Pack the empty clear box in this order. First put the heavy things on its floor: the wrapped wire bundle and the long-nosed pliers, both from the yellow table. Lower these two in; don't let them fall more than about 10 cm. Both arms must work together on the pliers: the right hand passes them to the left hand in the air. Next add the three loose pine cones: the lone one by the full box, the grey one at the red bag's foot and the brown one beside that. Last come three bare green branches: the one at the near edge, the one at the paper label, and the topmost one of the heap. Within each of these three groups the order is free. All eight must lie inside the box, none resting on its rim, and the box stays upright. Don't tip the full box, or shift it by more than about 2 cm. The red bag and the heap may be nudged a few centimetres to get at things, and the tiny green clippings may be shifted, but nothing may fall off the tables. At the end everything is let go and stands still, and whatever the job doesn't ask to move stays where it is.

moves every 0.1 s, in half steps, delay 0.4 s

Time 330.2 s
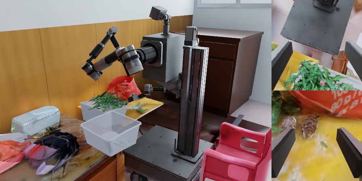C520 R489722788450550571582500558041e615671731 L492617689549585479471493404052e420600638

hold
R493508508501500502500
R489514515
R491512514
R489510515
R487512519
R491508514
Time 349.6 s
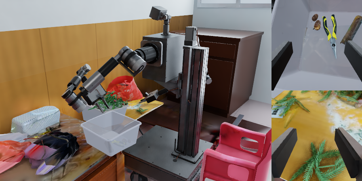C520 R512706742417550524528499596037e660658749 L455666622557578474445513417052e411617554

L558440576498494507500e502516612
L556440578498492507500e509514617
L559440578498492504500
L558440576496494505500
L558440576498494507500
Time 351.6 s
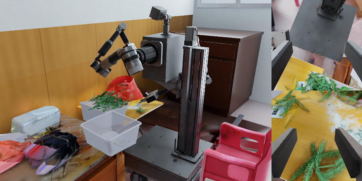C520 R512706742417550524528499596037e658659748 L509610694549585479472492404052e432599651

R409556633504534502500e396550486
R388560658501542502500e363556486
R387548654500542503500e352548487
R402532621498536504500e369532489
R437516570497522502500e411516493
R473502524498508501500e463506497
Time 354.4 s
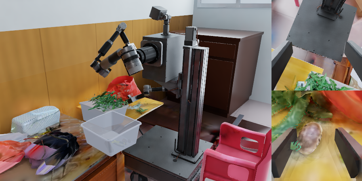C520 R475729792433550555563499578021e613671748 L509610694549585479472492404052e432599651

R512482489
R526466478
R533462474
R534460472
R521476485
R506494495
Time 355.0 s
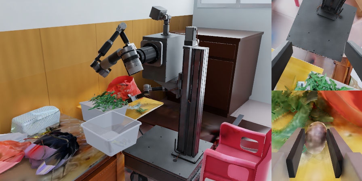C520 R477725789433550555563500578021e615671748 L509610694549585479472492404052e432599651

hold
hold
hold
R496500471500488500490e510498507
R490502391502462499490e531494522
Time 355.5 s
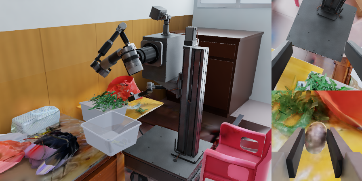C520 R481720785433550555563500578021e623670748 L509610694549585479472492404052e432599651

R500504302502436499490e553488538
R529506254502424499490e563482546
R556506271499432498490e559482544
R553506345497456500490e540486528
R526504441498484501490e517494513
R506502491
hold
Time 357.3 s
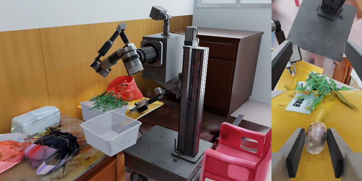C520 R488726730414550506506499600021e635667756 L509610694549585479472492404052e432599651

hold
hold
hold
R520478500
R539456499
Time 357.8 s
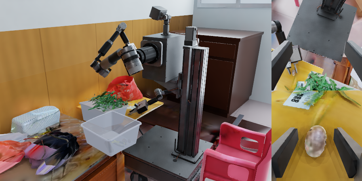C520 R488728729414550506506499600035e636667756 L509610694549585479472492404052e432599651

R559442509500496497500
R574434520501492494500
R580438536501488492500
R580444548503486490500
R579444554505484489491
R579444554502484489491
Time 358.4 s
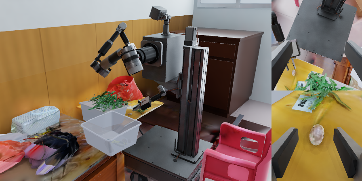C520 R500716730415552503504500600035e644661765 L509610694549585479472492404052e432599651

R579442554503486490500e561408577
R580444556505486489500e603430489
R571452547502488489500
R564460540500492490500
R537480520
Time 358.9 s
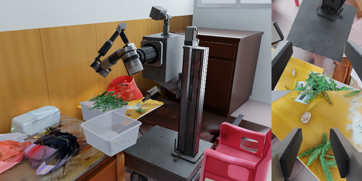C520 R521701742421560492489499599027e658643787 L509610694549585479472492404052e432599651

R511498505
Re501496504
Re499496508
hold
L499504506e502504499
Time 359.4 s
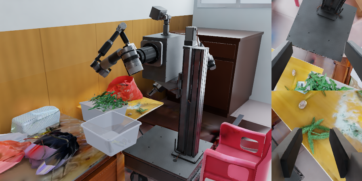C520 R533693750425565487481498598026e676634778 L509610694549585479472492404052e432599651

L500516520500492500500e506512501
L498534538497480502500e510524500
L496554555494472502500e517536500
L495570568492466503500e522546499
L492588577491460504500e529554499
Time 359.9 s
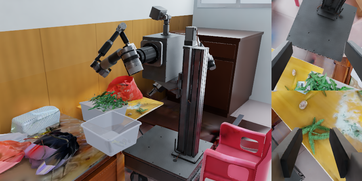C520 R533693750426565487481498598026e676634778 L508612696549585480474492404052e433601651

L487606581490456507500e535560497
L482624580488452511500e541566495
L477638574487450512500e544568493
L475648565486452515500e549568489
L473656552486454518500e555568490
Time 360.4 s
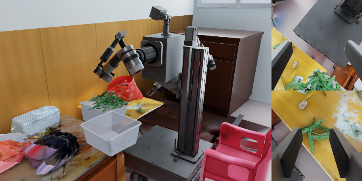C520 R533693750426565487481498598026e676634778 L505632715550586492509485402052e440612651

L474660539487456519500e557566486
L475660523486458522500e560564484
L477654509488462524500e561558482
L482644499490468524500e559554482
L486632491490474524500e557546483
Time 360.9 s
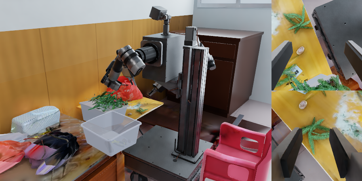C520 R533693750426565487481498598026e676634778 L497671733536593502555481419052e452629648

L489616485492478523500e555540484
L491600481495482521500e550536484
L496582481496486518500e543530484
L499564481496490515500e536522489
L502544486498494511500e526516491
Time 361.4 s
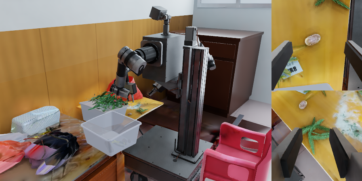C520 R533693750426565487481498598026e676634778 L490708733512599502580491441052e467642644

L504526492499498506500e514508495
L503510498e506502498
hold
hold
hold
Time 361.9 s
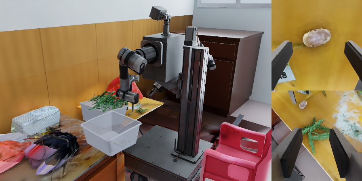C520 R533693750426565487481498598026e676634778 L489723729500600500585500448052e475648641

hold
L498504501500490500500
L496506501500480500500
L497508502500476500500
L497510502500474500500
L497518502500482500500
L498524501500492500500
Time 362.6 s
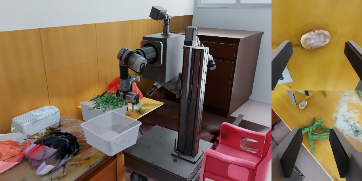C520 R533693750426565487481498598026e676634778 L489724729499600500590500456052e476648641

L497528500
L500526500
L499516498
L499504498500500500460
L500500500500500500460
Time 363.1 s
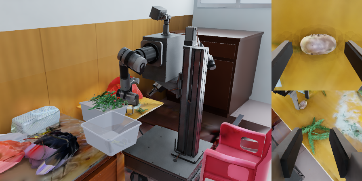C520 R533693750426565487481498598026e676634778 L489729730500600500594500467052e476648642

L500500500500500500464
L500500500500500500464
L500500500500500500464
L500476500
L500452500
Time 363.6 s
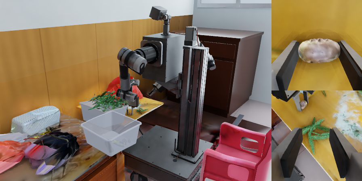C520 R533693750426565487481498598026e676634778 L489731729500600500594500467036e476648642

L500442503
L500440503
L500466503e507500502
L500492503e510502500
hold
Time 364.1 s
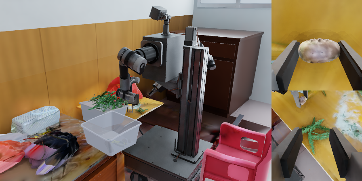C520 R533693750426565487481498598026e676634778 L489721730500600500594500466036e475648642

hold
hold
L513488491502510496490
L526478481504520492490
L533472471505528489490
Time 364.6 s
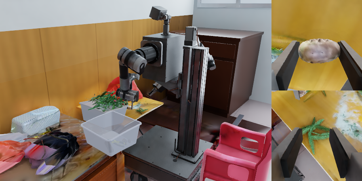C520 R533693750426565487481498598026e676634778 L489719730499600501594501466036e475648641

L540466466506534488490e512530462
L540464466508534487490e517532463
L545466467507534485490
L540466466508534487490
L537466466508534487490
L535464462508534487490e508518474
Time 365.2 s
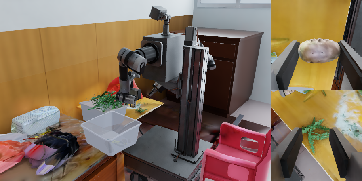C520 R533693750426565487481498598026e676634778 L498710723510599504581494442036e475653635

L529460462508534487490e512516476
L525458457507534485490
L516456454506534488490
L500450446507534490490
L491446440508534487490
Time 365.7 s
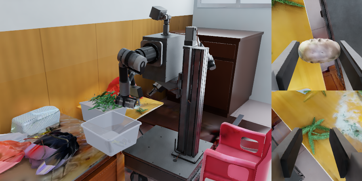C520 R533693750426565487481498598026e676634778 L508700714524597505556490418036e474657627

L469444434508532487490e476508468
L453440428506530488490e471506467
L447438427506528488490
L441440426507528490490
L439440426507528490490
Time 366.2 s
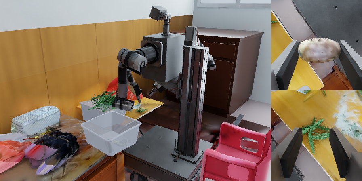C520 R533693750426565487481498598026e676634778 L508686698537593501525491404036e468659620

L440440428507528490490
L440440428507528490490
L441440426507528490490
L440440428507528490490
L440440428507530490490e224310382
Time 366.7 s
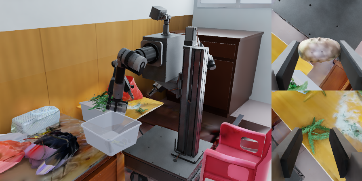C520 R533693750426565487481498598026e676634778 L494670677546588494496495400036e454656611

L434440422507528492490e196224355
L410442397500528497490e300254371
L415440414503526498490
L435438424505526494490
L439440426506526491490
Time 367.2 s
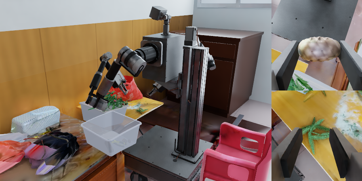C520 R533693750426565487481498598026e676634778 L481654658555583486467506406036e424636596

L437440424506526491490e497480445
L447448434504522492490e504500458
L458456446504520492490
L476474473504510495490
L492494496
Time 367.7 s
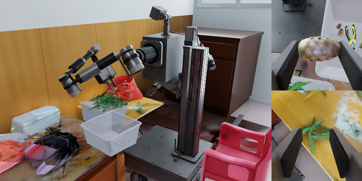C520 R533693750426565487481498598026e676634778 L463637636554580474443512419036e401602574

hold
hold
hold
L501510504e502506496
L505540511504494495490e508522484
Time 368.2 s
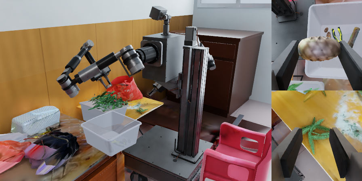C520 R533693750426565487481498598026e676634778 L458632629555578471437516424036e402602567

L511578515507488490490e520544463
L514616509506484488490e531560448
L520646503506484488490e540568436
L523670488507484490490e550568426
L530682466508486494490e556562417
L535684442506490498490e559550415
L540674426506496501490e558540420
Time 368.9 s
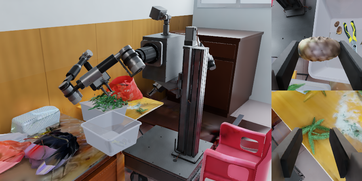C520 R533693750426565487481498598026e676634778 L460655633563576483447527420036e408611557

L543656417504500502490e554528428
L542626418502504503490e545518440
L534590428502504503490e536510454
L523552454e522504472
L510520480e507502490
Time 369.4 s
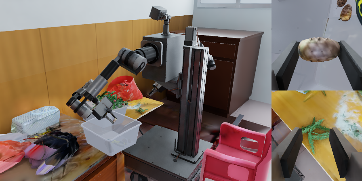C520 R533693750426565487481498598026e676634778 L468701620564576494453534419036e421624539

L502504496
hold
hold
hold
L500500500500502500514
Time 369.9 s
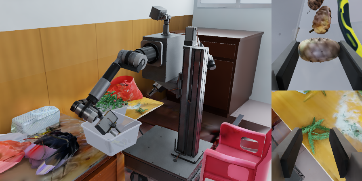C520 R533693750426565487481498598026e676634778 L473714610564577493451534420036e427626531

L500500500500502500512
L500500500500500500506
hold
hold
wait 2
L481474501497502502500
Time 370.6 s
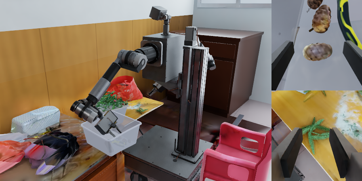C520 R533693750426565487481498598026e676634778 L473714610564577493450534420048e427625531

L464450504495504504500
L444428508494504505500
L433412509489506505500e475482523
L428408513489506505500e472484530
L433408517492506506500
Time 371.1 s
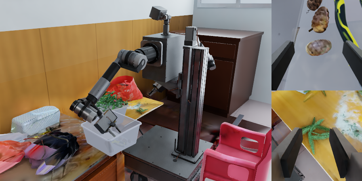C520 R533693750426565487481498598026e676634778 L468707610562578490448531420048e424623533

L436406517490506507478
L440404524492504506478
L472410550494500505492
L503416569494498505500
L529426580497496502500
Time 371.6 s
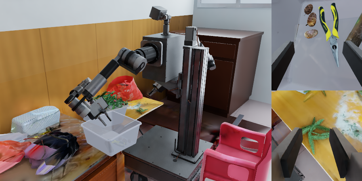C520 R533693750426565487481498598026e676634778 L453685611558578478443520421033e417618541

L544436584500494503500
L550438585500496503500
L550438585498496501500
L550438585498494501500
L551440584498494501500e502512605
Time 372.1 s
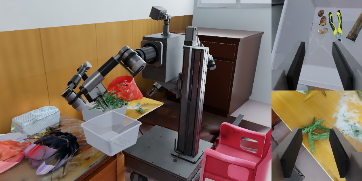C520 R533693750426565487481498598026e676634778 L454664629556579476446514417026e410617559

L551440584500494503500e508512610
L552438586500494500500
L550438585500496500500
L550438585498496501500
L551438584497494502500e524482611
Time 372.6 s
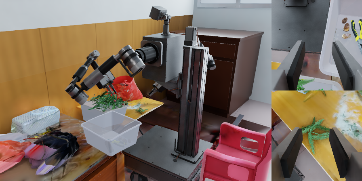C520 R533693750426565487481498598026e676634778 L468648650557579478451510413026e408618586

L551438584498494504500e531484611
L553438583498494501500
L553438583498494501500
L546446573498496501500
L539452563498496501500e546488580
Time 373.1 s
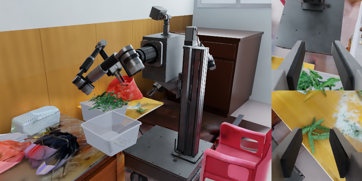C520 R533693750426565487481498598026e676634778 L482632672557579479456507410026e412613614

L522472534e534506547
L510490510
hold
hold
L502506506502498499500e502506499
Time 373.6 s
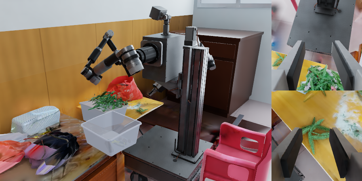C520 R533693750426565487481498598026e676634778 L492619689557580480460506408026e420607634

L509522526502492496500e510520500
L516544550501484494500e521538502
L525566571501476492500e531554502
L531586586502470489500e542570499
L532608598503466490500e553580498
L535626603501464492500e565586497
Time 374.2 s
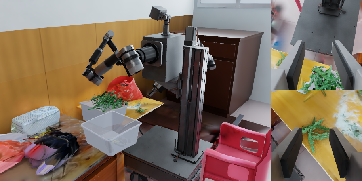C520 R533693750426565487481498598026e676634778 L493624695560579485467508406026e424613635

L536642600501464494500e575588495
L537654595503464498500e583590489
L542662581503466500500e591588483
L545666566501468502500e595580481
L549662554504472505500e597572477
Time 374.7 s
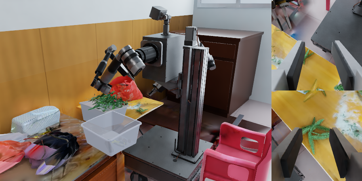C520 R533693750426565487481498598026e676634778 L500654723566574509500512401026e438632634

L551652537505478506500e597564477
L555638522503482508500e594554476
L554620513503486508500e585542478
L554598506503490508500e575532480
L547576500503492508500e563524481
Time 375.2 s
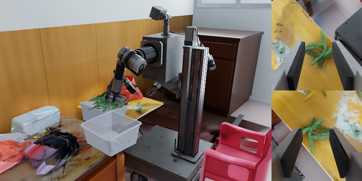C520 R533693750426565487481498598026e676634778 L510696741557576531528518406026e461651630

L537554500504496505500e547518486
L523530498e527510493
L510510497e510504497
hold
hold
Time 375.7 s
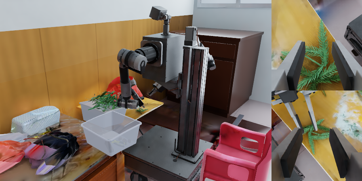C520 R533693750426565487481498598026e676634778 L522721743548579539535523409026e479660625

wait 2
L499510506501492502500
L499518513501486502500
L505522511500492500500
L509524509500496500500
L508526507
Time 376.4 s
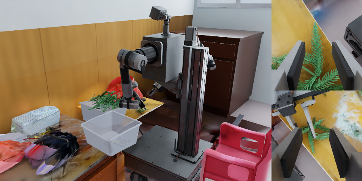C520 R533693750426565487481498598026e676634778 L522722744546579540537524410026e482660624

L506526505
L502514503
L500504500498500501474
L500500500500500500474
L501500502500500500495
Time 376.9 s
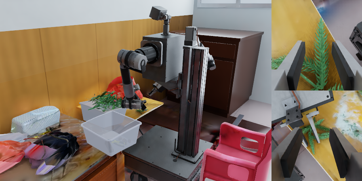C520 R533693750426565487481498598026e676634778 L524729746544579543540525412026e485661625

L500502500
L502500499
hold
L495476496
L491454491
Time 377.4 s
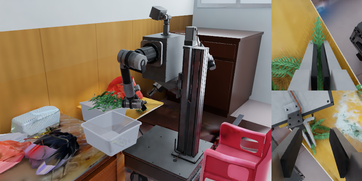C520 R533693750426565487481498598026e676634778 L525729746544579542540525412003e485661625

L490444493
L489442491
L494466495e504504495
L499492498e508502497
hold
hold
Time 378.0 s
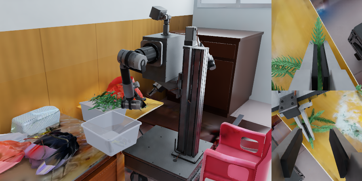C520 R533693750426565487481498598026e676634778 L523718745545579542541524412003e484661624

hold
L498478484499510498498
L496458468496522498498
L491440457496530498498
L490428448496536498498
L486424443496536498498
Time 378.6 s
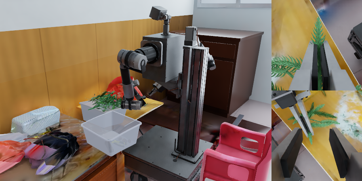C520 R533693750426565487481498598026e676634778 L523715742547579540538523410003e482661623

L485424442494536499498
L479422436496536501498
L473418433497534500498
L466424426496530498498
L460428425496526498498
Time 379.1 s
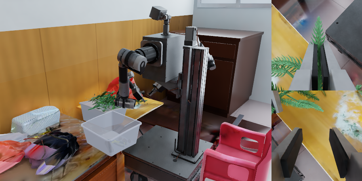C520 R533693750426565487481498598026e676634778 L521697727558579519507518402003e471657626

L454436423497520500498
L450440420500518500498
L448440419499518498498
L448440422497516500498
L448442422498516501498
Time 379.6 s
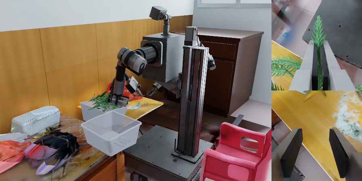C520 R533693750426565487481498598026e676634778 L511676705562579498479514403003e458652625

L450442420500516500498
L450440420499516498498
L447440420497516500498e445476476
L447442420497516500498e441472474
L447442420497516500498
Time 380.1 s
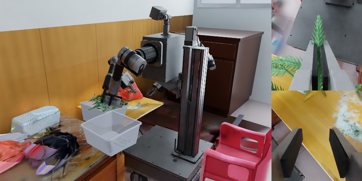C520 R533693750426565487481498598026e676634778 L498660682561578486463513408003e447649619

L450440420498516501498
L450440420498516501498
L447440420497516500498
L447442420497516500498
L450442420500516500498e437450457
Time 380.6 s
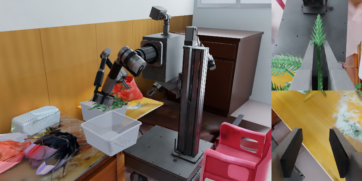C520 R533693750426565487481498598026e676634778 L485644660559577474448510415003e434643612

L448440419500516500498e435442451
L446440418496516501498
L447442420496514501498
L448442419498514501498e371294357
L446440416498516501498e391276350
